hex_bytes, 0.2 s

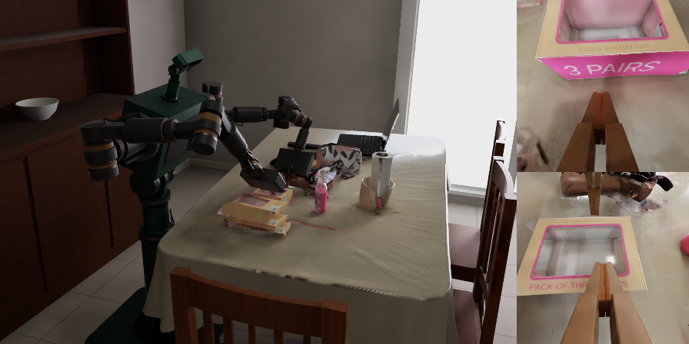R 56 757 1861, 37 70 61, 86 0 -51, 0. L 106 782 1970, -33 78 -54, -85 0 52, 0. Camera 819, 0 34 94, 100 0 0

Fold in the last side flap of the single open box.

800800800800800800FFF7FE89580580D83580BFFF
